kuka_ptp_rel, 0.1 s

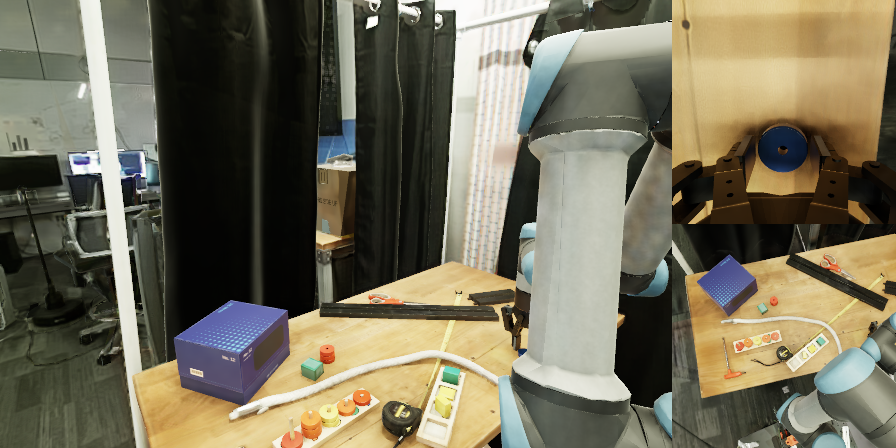R joints -247 -72 126 -144 -90 30, 300 -375 23, 0 0 -100, -99 13 0, 41. Camera 53 473 536, 71 -66 -25, -69 -73 -3

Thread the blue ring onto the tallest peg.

PTP_REL {A1 0.00, A2 -0.20, A3 0.01, A4 0.20, A5 0.00, A6 0.00}
GRIP(0.8)
